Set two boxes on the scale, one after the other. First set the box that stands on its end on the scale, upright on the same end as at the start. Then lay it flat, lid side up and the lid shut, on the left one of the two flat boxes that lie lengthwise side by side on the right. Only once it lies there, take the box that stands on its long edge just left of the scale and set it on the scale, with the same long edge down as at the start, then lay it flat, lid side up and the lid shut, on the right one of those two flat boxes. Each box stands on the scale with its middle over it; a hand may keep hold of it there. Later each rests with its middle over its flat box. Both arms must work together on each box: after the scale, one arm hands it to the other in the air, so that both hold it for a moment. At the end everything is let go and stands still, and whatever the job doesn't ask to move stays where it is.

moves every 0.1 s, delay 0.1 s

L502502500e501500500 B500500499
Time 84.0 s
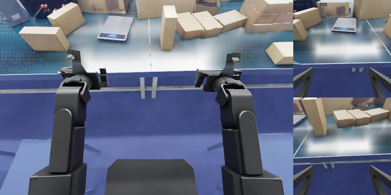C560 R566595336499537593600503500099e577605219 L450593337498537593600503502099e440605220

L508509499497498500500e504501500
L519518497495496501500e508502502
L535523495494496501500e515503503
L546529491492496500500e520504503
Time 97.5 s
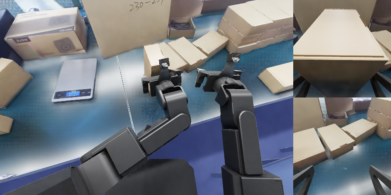C560 R556601336499537593600503500099e568611219 L504606337476534591597499525092e457606258

L500500500500500500460
L500500500500500500460
L501500500500500500460
L501500500500500500460
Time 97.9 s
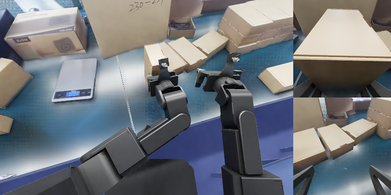C560 R556601336499537593600503500099e568611219 L503606337476534591597499526056e457606258

L501500500500500500460
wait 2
L499490500
L498480500
L494463500
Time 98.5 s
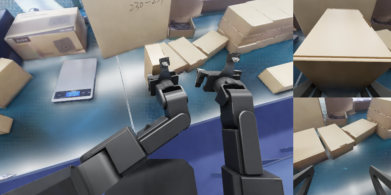C560 R556601336499537593600503500099e568611219 L503605336476536590597501526056e457605258

L492446502503501498490
L481443505504502497490e482493517
L470448506505502497490e471493517
L452464506506503499490
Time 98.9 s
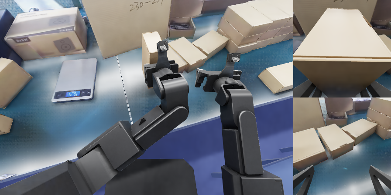C560 R556601336499537593600503500099e568611219 L499591337478539589597502523056e452604261

L443476505505505498490
L435486504504506499490
L432484505505505499490e425485491
L433483505505505499490e428481485
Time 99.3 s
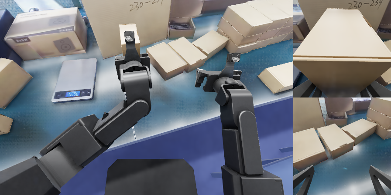C560 R556601336499537593600503500099e568611219 L477587340485538591599502516056e428600263

L434486503504505498490
L433490501503506500490
L432492500503505501490
L432491501503504501490
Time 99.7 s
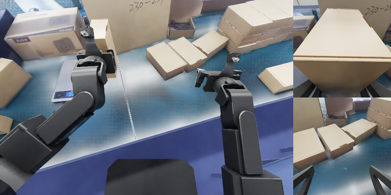C560 R556601336499537593600503500099e568611219 L451585343495536593600499506056e400590255

L434492502502504501490
L436497502502503501490
L436504503
L442514503
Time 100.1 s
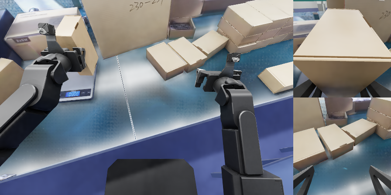C560 R556601336499537593600503500099e568611219 L428584345503534594600498497056e381578241

L449518503499498502490
L462515502
L470511501
L486505500
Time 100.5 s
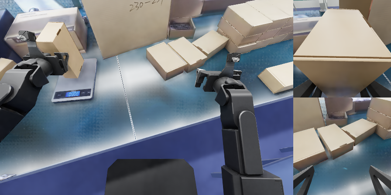C560 R556601336499537593600503500099e568611219 L411590346502535594600500498056e375571234

L494501499
L499498498
L499497498
L500498499
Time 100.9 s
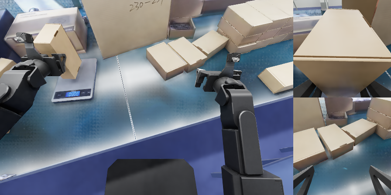C560 R556601336499537593600503500099e568611219 L408592347501535594600500499056e374571233

L502498499
L502498499
L502498499
hold
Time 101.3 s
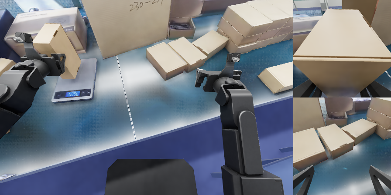C560 R556601336499537593600503500099e568611219 L408591346501535594600500499056e374570233

hold
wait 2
L500505501
L501510501
L500520501
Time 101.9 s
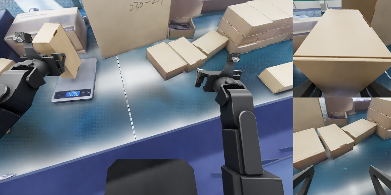C560 R556601336499537593600503500099e568611219 L408590346502533594600500498056e374571233

L500528501
L502532500
L503529500
L502521500
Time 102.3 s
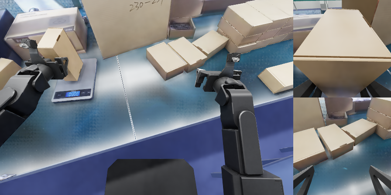C560 R556601336499537593600503500099e568611219 L408597347501533594600500499056e375572232

L501515500
L502511500
L503509500
L504508500
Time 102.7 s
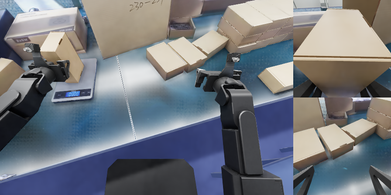C560 R556601336499537593600503500099e568611219 L408600347501534594600500499056e376574232

L504508500
L503508500
L503508500
L503506500
L501505500
L501505500
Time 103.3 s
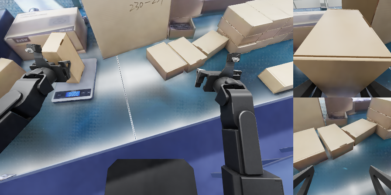C560 R556601336499537593600503500099e568611219 L408600347501534594600500499056e377574232

L501505500
L501505499
L501505499
L501504499
L501503500
L501503500
L501504499
L501504499
L501503499
L501503499
L501503499
L501503500
L501503500
L501503499
R494499499499499504500 L502493498
R489498497499499508500 L504483498500501500490
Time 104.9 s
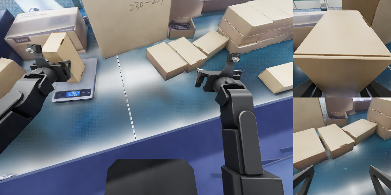C560 R556601336498538593600504500099e567611219 L408600347501534594600500499056e377574233

R480494495498498514500 L509466496502503503490
R472492494497497519500 L512451496504504505490
R470489494498497521500 L519447496510507511490
R471490493498497522500 L523447499514508516490
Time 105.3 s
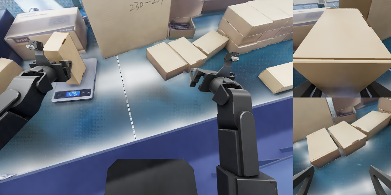C560 R547600334486540590597525505099e562612219 L412596345502537593600505496056e376573233

R470490492497497522500e485501499 L530464497514510519490
R470490492497497522500e489501500 L535477495515513522490
R466490492497495520500 L536485496514513522490
R466492491496496521500 L535485498514512522490
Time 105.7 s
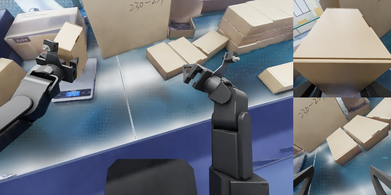C560 R536596331469537588584554507099e556613219 L424589343506523597592537485056e375571236

R464491491497496523500e485501497 L534484502515512522490
R467492491496497522500e493500496 L534487504514511522490
R466495492496495519500 L533490505513510522490
R466494494497495521500 L532489506513511521490
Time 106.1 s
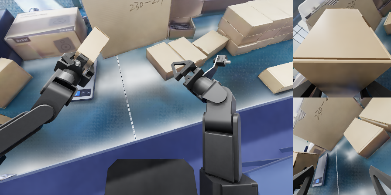C560 R523593329454530584562578507099e549613219 L440589342518511598569570479056e377572242

R462496497496496523500e485500499 L532488507514511521490
R463499499494497523500e490500501 L531487507515511522490
R461504499494494519500 L532488506514511522490
R463502501495495520500 L532488506513511522490
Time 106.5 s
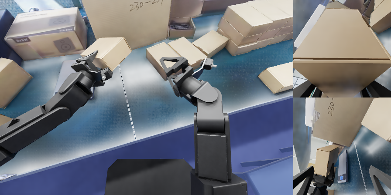C560 R509589327442516580534594506099e544613219 L454591343532505595536592483056e380573249

R461501501495496521500e483499502 L530486507513510520490
R464502501494496520500e491499503 L528484507513509518490
R472507499495495512500 L521485506511507513490
R482507501496497508500 L515485504508505508490
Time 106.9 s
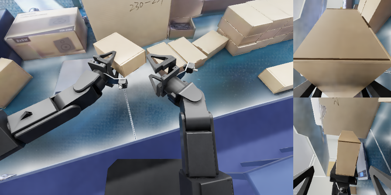C560 R495586327434502576507600503099e538612220 L467592343545504589504600494056e383573257

R488504501498498506500e504501503 L506486504505503503490
R493503501499500503500e507501503 L500484504504501499490
R495506498 L497483505504500498490
R500506500 L498483504504500498490
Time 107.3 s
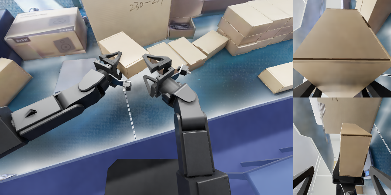C560 R492586328434498575499600501099e538612220 L470592343548504588498600496056e384572259

R499505500 L497483504504500499490
R499505500 L498483503504500499490
R499504500 L497485504503500499490
R500503500 L498488502
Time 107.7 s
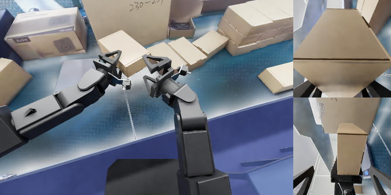C560 R492587328434499575499600501099e538612220 L470591344548503588498600498056e384572260

L499492500
L499496499
L498499500
L498500501
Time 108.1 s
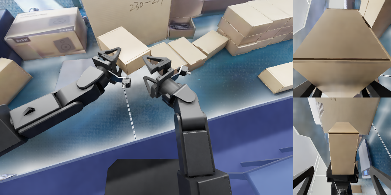C560 R492588328433499575500600500099e539612220 L470588344548501588499600499056e384572260

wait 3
R496500505
R492501510
R486499517500501501500e509501523
R482497522500502501500e510501529
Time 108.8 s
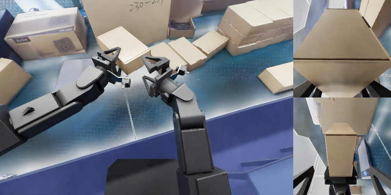C560 R490589330435500576499600500099e539612223 L470588344548501588499600499056e384572260

R481499519
R485501519500500500500
R488501512e508499519
R489498508e515499518
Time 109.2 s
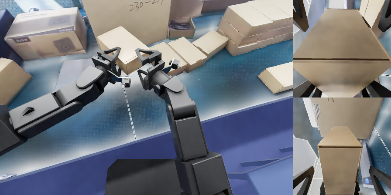C560 R485589338436500577499600500099e542612232 L470588345548501588499600499056e384572260

R493498502502498498460
R501501502501500499460
R501500501500501501460
R501499501500501501460
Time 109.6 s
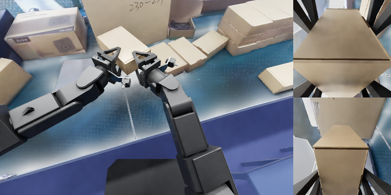C560 R483588339435499576500600501061e545612236 L470588345548501588499600499056e384572260

R500499501499500501460
R500499501499500501460
R500499500500500501460
hold
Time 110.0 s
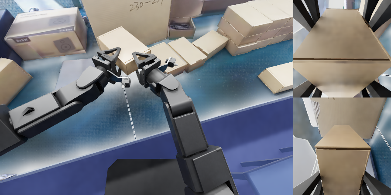C560 R483588339435499576500600501055e545612236 L470588345548501588499600499056e384572260

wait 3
L500499499501500500540
L500499500501500500540
L500502500500500500540
R499497500 L501506498499500501520
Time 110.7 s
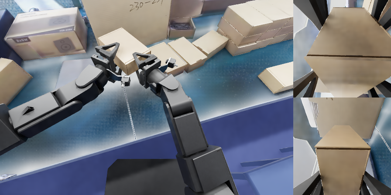C560 R483590339435500576500600499055e545612236 L470587345548499588500600501087e384571260

R500496500 L501506497498500501505
R500496499 L502506497
R500497500 L501503497
R500497499 L501503498
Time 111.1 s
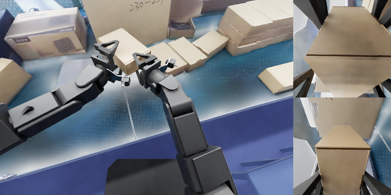C560 R483590339435500576500600499055e545612236 L469587345548500588499600500099e383571259

R506497501501501500490 L496502489
R511498503501502500490 L491502480
R521501506500503500490e523500505 L478504471497499498500
R529504507500504499490e532500506 L469504469494497496500
R536504509501504496490 L455503475488492492500
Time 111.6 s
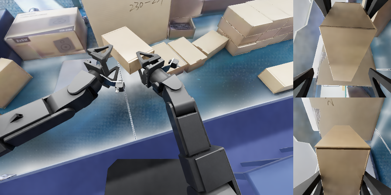C560 R488590340438500578498600499055e548612235 L463588338546501589502600498099e379568254

R533498510501504499490 L446497484486489489500
R533494511502504501490 L441494491485488488500
R534497511502504501490e522498504 L438496495483486487500
R538501512501505499490e525497504 L437495497483486488500
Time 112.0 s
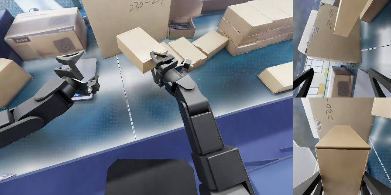C560 R500591343441500581499600499055e557612235 L441589332532516593522595476099e368555243

R537503513500505498490 L438495497483487487500
R533503513500504500490 L436495497483486487500
R530505511500503500490 L435495497483486488500
R528511511500503499490 L434496498482486488500
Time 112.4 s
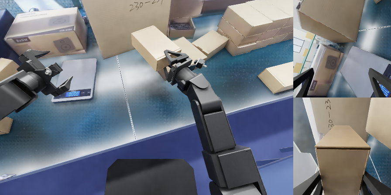C560 R512592346446500584499600500055e563611235 L416588330520536591549577459099e362537235

R527514510499503499490 L430497499482485489500
R523518509498502499490 L427496501483484490500
R523518508499502499490 L426494502483484490500
R523518508 L424491505484483489500
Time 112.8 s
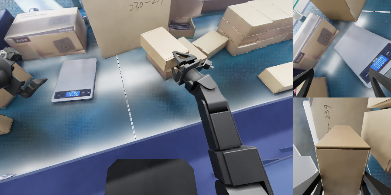C560 R520596348448499585499600500055e567611234 L392590327514560579571549450099e360520229

R522518508498503499490 L421490506485482489500
R518515506 L421493506485482489500
R514511505 L422494505486482489500
R510507503 L428500507489484490500
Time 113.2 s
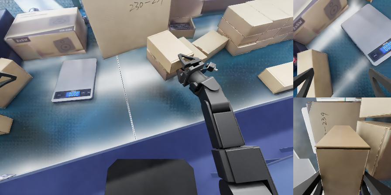C560 R526601350450500586500600500055e570610234 L366588325512578562587522456099e360517228

R507505503 L435511506490486490500
R505503502 L443516506493487491500
R505503502 L448517506495488492500
R505503502 L460513503496491495500
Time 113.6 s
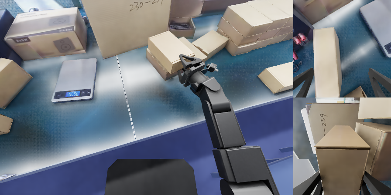C560 R527601350450501587500600499055e570610234 L345593326514585550594505465099e360527233

R505503502 L469511504498492496500
R504502502 L484506501499495498500
R502500502 L492503503500496499500
L501502501
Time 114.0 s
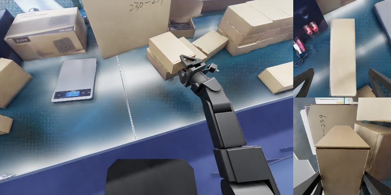C560 R528602350450501587500600499055e571610234 L335595326513586549596500473099e362533240

L502502502
L502502502
L502502502
L502502502
L501501502
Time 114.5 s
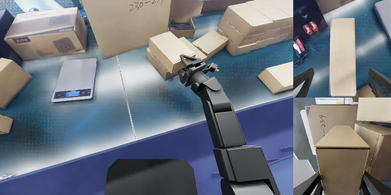C560 R528602351450501587500600499055e571610234 L335596326513587548596500473099e362533240

hold
hold
hold
hold
